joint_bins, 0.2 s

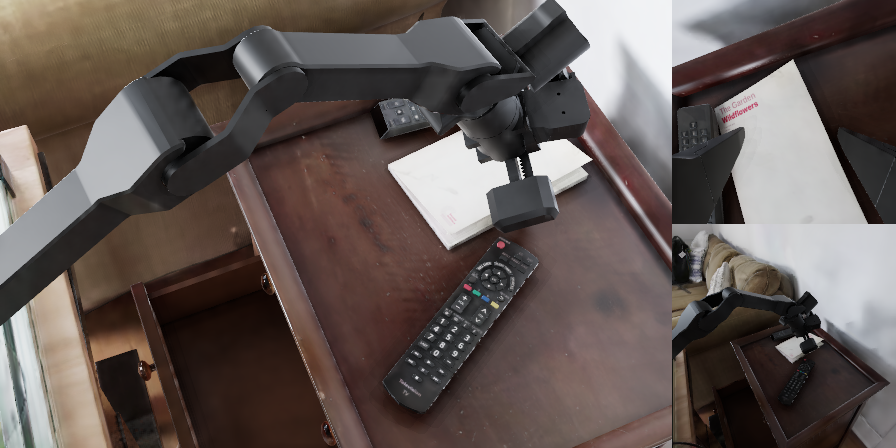R joints 9 151 124 -33 1 23, 607 94 285, 49 7 -87, -20 -96 -19, 86. Camera 236 -339 1013, 18 50 -85, 94 -34 0

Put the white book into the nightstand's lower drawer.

122 123 114 136 107 106 255
